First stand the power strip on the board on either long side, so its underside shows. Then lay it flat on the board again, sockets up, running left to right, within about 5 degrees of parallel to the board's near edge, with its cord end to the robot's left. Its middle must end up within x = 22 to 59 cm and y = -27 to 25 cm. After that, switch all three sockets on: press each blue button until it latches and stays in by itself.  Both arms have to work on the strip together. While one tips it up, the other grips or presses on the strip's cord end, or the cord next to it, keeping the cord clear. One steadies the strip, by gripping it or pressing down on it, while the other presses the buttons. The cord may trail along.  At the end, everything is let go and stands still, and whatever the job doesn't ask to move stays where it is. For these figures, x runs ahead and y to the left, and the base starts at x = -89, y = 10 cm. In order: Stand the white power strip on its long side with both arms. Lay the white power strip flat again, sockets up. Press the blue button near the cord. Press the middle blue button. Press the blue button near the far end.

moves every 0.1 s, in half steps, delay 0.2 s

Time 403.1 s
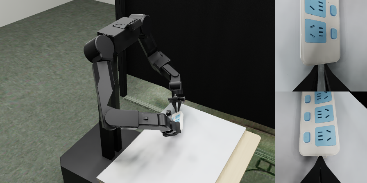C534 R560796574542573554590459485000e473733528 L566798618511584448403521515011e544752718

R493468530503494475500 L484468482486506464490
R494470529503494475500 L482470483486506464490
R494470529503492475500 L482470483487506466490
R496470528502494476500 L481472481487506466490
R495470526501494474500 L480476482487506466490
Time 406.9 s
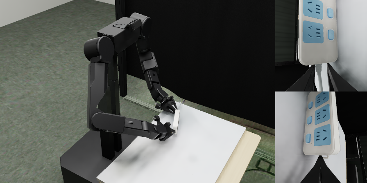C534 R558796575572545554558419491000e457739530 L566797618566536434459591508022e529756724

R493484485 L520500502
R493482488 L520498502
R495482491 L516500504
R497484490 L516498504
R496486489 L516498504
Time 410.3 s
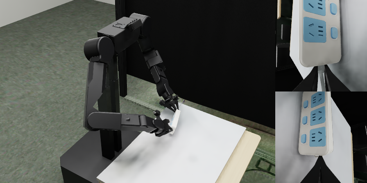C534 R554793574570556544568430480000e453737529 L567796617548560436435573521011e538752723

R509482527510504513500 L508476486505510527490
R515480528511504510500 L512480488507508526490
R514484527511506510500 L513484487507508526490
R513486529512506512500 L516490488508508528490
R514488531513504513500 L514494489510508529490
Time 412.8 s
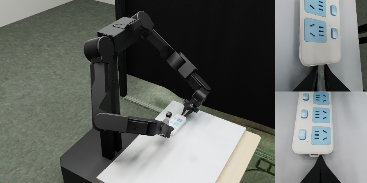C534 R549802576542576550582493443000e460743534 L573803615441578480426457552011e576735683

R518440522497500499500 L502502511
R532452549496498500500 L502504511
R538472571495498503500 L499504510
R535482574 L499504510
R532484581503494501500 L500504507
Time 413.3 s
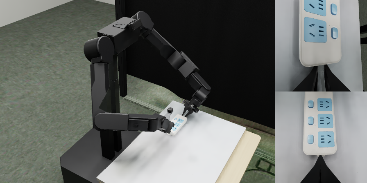C534 R550796578537581545581495442000e462743534 L573803614442580481425458551011e578733683

R528492574497498507500 L500504507e507488500
R528488570499496503500 L498502504e509486499
R529488576502494503500 L502498503
R526492562497498507500e542520542
R530490566500498504500e543520544
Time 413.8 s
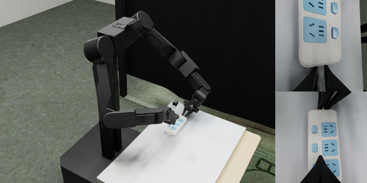C534 R556794593533584544581498442000e471748542 L573803615443580483425458551011e579732683

R521492550
R512502532500500504500
R511502530499500505500
R514498538
R516494537501496502500
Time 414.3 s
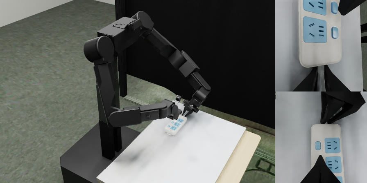C534 R560794601530586542581500442000e477750547 L573803615443580483425458551011e579732683

R511504522 Le508486498
R507510515 Le510486497
R503514512
R503510512
R501510513
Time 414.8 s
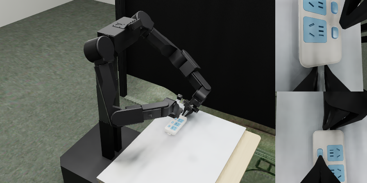C534 R562794605528586542582501443000e480751550 L574803616443580483425458551011e580730683

R502512515
R502510515
R502506515
R502502515
R500502516
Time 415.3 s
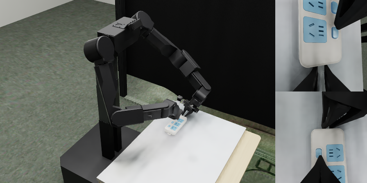C534 R562796604528586542581501442000e480751550 L574803616443580483425458551011e580730683

R500500512
R500500504
hold
hold
hold
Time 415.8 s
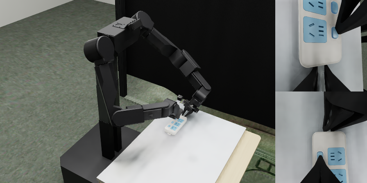C534 R563796606528586542582501443000e481751551 L574803616443580483425458551011e580730683

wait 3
R501494506
R503490512
R503490512
R502490508
R501496502
R499498503
hold
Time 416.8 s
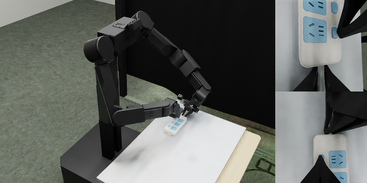C534 R563796607528586542582501443000e481752552 L574803616443580483425458551011e580730683

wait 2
R502496499
hold
R500502500
R497506499
R493512497
R491520494
R485526490
R479530489
R474538488499502505500
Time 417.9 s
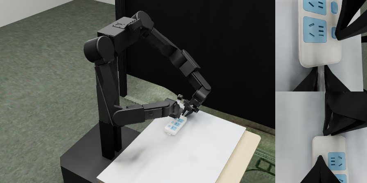C534 R564797608530585543582499443000e481752552 L574803616443580483425458551011e580730683

R468544486497502507500
R462550483496502509500
R459556483497502511500
R471532487496502512500
R483512491495502515500
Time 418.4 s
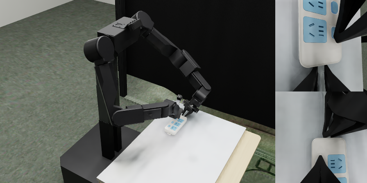C534 R564797608534583544582497443000e480752552 L574803616443580483425458551011e580730683

R490492495496502512500
R500474496499502505500
R495470480500498500500
R487472466
R487482466
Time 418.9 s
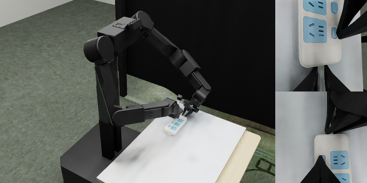C534 R562797608527587542582501443000e481752552 L574803616443580483425458551011e580730683

R489492458
R488490465
R487490463
R488492465
R492492472
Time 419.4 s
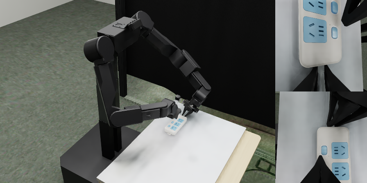C534 R559795604527587542583501445000e478751549 L574803616443580483425458551011e580730683

R495496477
R495500477
R495504477
R495506477
R496508479
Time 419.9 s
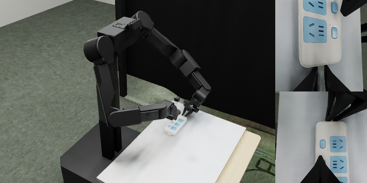C534 R558795601528586543583501445000e476750547 L574803616443580483425458551011e580730683

R496508479
R495508480
R495506480
R495506480
R495506480
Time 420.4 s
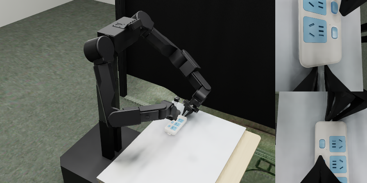C534 R558795601528586543584500445000e476750546 L574803616443580483425458551011e580730683

R495506480
R495504484
R498502492
hold
hold
hold
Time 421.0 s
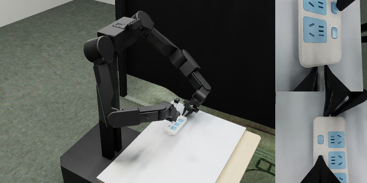C534 R557796599528586542583500444000e475750546 L574803616443580483425458551011e580730683

R499504498
R497510499
R493518497
R489520497
R485526498
R479534496
R477538493497500507500
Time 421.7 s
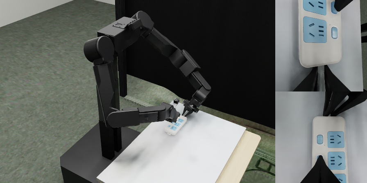C534 R558797599530585543583499445000e474750545 L574803616443580483425458551011e580730683

R473542490495502508500
R469548488496502509500
R464554487496502509500
R476534491493502511500
R488514496492502514500
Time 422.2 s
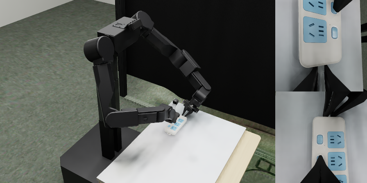C534 R558797599533583545583497445000e473750545 L574803616443580483425458551011e580730683

R495494499496502512500
R504476500497500507500
R498472489
R490472483
R489478486
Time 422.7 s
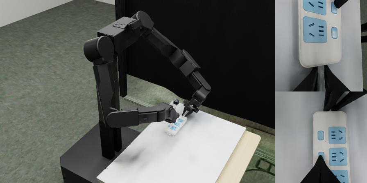C534 R556797597527587541582501443000e473750545 L574803616443581483425458551011e580730683

R491482482
R492482491
R491484485
R493486488
R495486496
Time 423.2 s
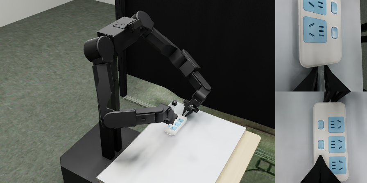C534 R553796592527587540583501444000e470748542 L574803616443581483425458551011e580730683

R497490502
R497498502
R497502502
R497504502
R498504501
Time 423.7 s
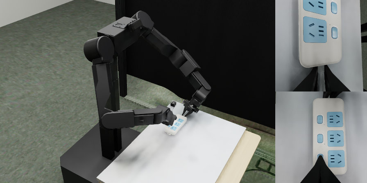C534 R551795590528587542583500444000e468747540 L574803616443581483425458551011e580730683

hold
hold
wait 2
R498506501
R498512501
R494516501
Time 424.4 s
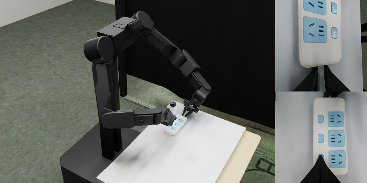C534 R551796590529586542583500444000e468747540 L574803616443581483425458551011e580730683

R488522500
R484528500
R482532497499502505500
R478536495498502508500
R475540494498502508500
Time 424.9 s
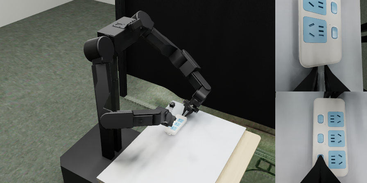C534 R551797590531585543583497445000e467747540 L574803616443581483425458551011e580730683

R470546493498502508500
R465552493497502511500
R478534495496502512500
R489514497494504513500
R495496499496502512500
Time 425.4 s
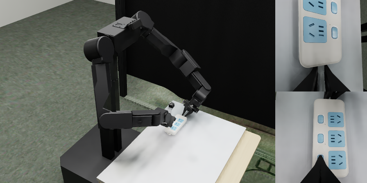C534 R551797590533583545583496445000e466747540 L574803616443581483425458551011e580730683

R503478501497500507500
R494472483505500497500
R483468468514498489500
R481478469508500493500
R485482472506502494500
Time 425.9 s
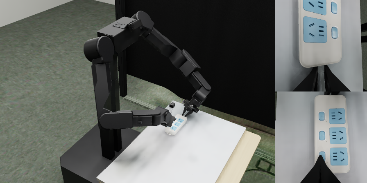C534 R549796588529585545583501444000e465747539 L574803616443581483425458551011e580730683

R485476490514498492500
R483476484511498491500
R490484480504500495500
R493484492504498495500
R495484499508498493500
